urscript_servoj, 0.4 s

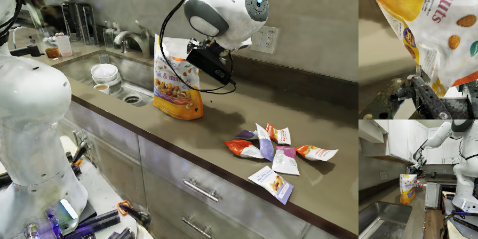R joints 26 4 -39 -131 68 120 -82, 555 46 198, 28 71 -65, -53 68 51, 48. Camera -18 -462 493, 56 59 -58, 73 -69 1
servoj([0.4525, 0.0731, -0.6742, -2.2930, 1.1792, 2.1024, -1.4373])
rq_move(117)

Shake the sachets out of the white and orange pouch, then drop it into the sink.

servoj([0.4618, 0.1046, -0.6602, -2.2892, 1.2118, 2.1341, -1.4528])
rq_move(231)
